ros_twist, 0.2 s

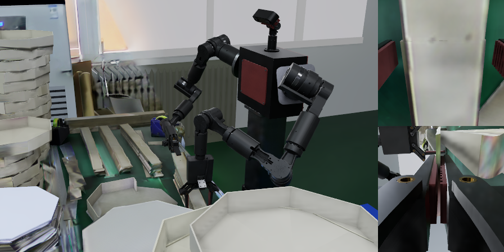R 360 -56 110, 12 99 -10, -2 -10 -100, 2. L 411 334 56, 1 -5 -100, 99 -12 1, 83. Camera 938 1678 920, -32 -88 -34, -94 34 0

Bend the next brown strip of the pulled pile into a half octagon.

right_twist: {linear: {x: 0.000, y: 0.001, z: 0.014}, angular: {x: 0.05, y: 0.00, z: 0.00}}
right_gripper: {position: 0.000}
left_twist: {linear: {x: 0.003, y: 0.002, z: -0.005}, angular: {x: -0.02, y: 0.03, z: 0.00}}
left_gripper: {position: 0.086}
